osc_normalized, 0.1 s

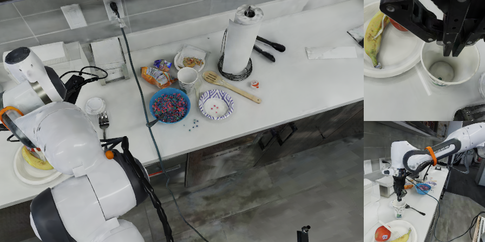R 572 328 144, 0 0 -100, 99 -16 0, 8. Camera 101 -113 1037, 45 0 -89, 1 -100 0

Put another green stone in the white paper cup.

[-0.004, 0.000, -0.061, 0.000, 0.000, 0.000, 1.00]
